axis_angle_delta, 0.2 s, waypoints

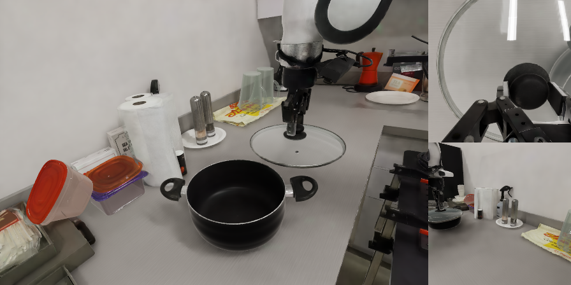R 441 57 191, 1 -1 -100, 2 100 -1, 45. Camera 251 594 445, 60 -66 -45, -77 -62 -12

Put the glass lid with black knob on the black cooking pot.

position: 1.8 3.8 1.0; rotation: 0.16 0.71 -0.69 1.2; gripper: 0.5
